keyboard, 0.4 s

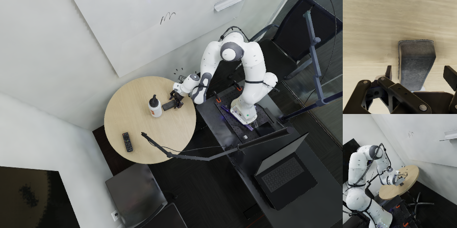R 4 1358 523, -45 86 -24, 45 -2 -89, 86. Camera 1384, 0 95 30, 100 0 0

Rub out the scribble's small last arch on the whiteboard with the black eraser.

> x40
